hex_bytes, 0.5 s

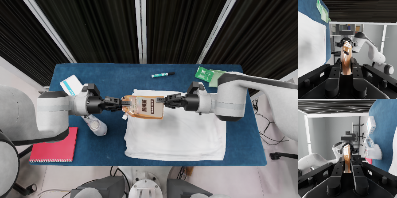R 53 628 246, -100 -3 4, -3 100 0, 10. L -85 624 227, 100 1 2, 1 -100 0, 17. Camera 858, 1 93 38, 100 -1 0

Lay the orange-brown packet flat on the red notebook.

8037FC8088068017F68D38007FF7FF800800800FFF
